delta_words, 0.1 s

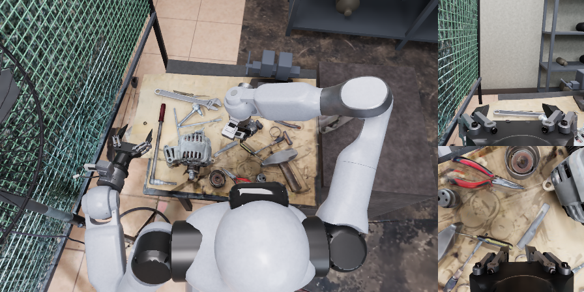R 57 1082 462, 0 100 0, -91 0 42, 28. L -288 923 446, 22 26 94, 97 -3 -22, 90. Camera 1161, -1 93 38, 100 1 0

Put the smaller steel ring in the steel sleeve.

R right 9 down 7 away 52 cw 11 close 1
